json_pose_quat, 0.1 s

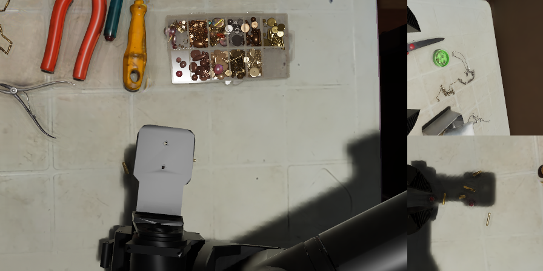R 190 -11 38, 0 0 -100, -8 -100 0, 18. L 471 339 155, 79 -21 -58, -27 -96 -2, 94. Camera 311 -3 727, -1 -9 -100, 0 -100 9
{"right": {"position": [0.190, -0.011, 0.038], "rotation": [0.000, 0.999, -0.041, 0.000], "gripper": 0.018}, "left": {"position": [0.471, 0.339, 0.155], "rotation": [0.054, 0.881, -0.123, 0.454], "gripper": 0.094}}

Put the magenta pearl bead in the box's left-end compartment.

{"right": {"position": [0.189, -0.010, 0.023], "rotation": [0.000, 0.999, -0.040, 0.001], "gripper": 0.019}}
